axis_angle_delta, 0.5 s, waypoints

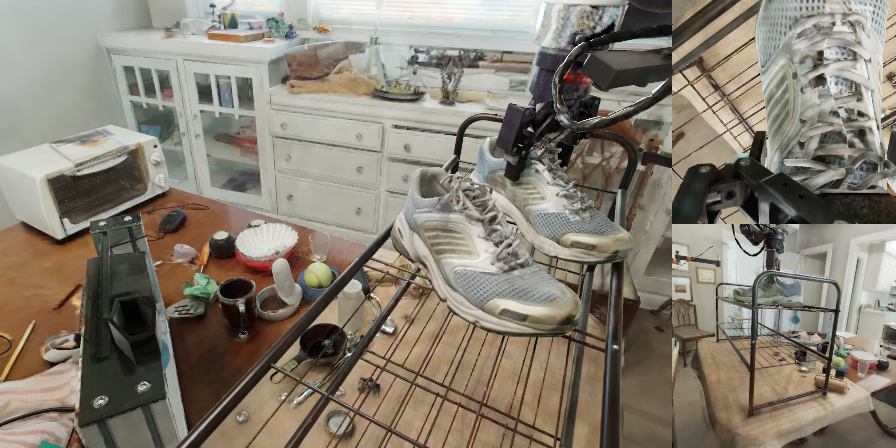R 436 -75 391, 0 0 -100, 56 83 0, 89. Camera 394 541 637, 44 -73 -52, -85 -52 1

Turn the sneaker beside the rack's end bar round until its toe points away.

position: 0.0 0.0 0.0; rotation: -0.71 0.04 0.70 0.2; gripper: 3.7
